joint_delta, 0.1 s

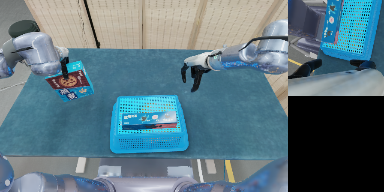R joints 47 -54 70 -120 65 60 -114, 371 -152 252, -35 27 -89, 92 25 -29, 57, tips -6 90 124, -17 137 142, -21 81 86, -34 82 69, -52 82 66. L joints -46 -64 -63 -116 144 -91 -80, 424 324 239, -11 0 -99, 94 34 -10, 51, tips -6 89 124, 8 132 145, 16 75 90, 28 82 72, 46 81 66. Camera -4 -2 704, 58 2 -82, 4 -100 0

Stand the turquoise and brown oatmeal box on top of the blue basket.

R381517532493487414455508t500501499i500499500 L443496516478483458464449t500499501i500500500
